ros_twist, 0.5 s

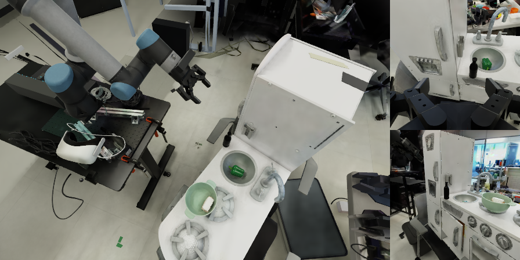R 602 162 225, 78 0 -62, -5 -100 -7, 85. Camera 782 -325 802, -21 47 -86, 91 41 0

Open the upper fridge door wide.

twist: {linear: {x: 0.050, y: 0.028, z: -0.016}, angular: {x: -0.04, y: -0.16, z: 0.11}}
gripper: {position: 0.085}
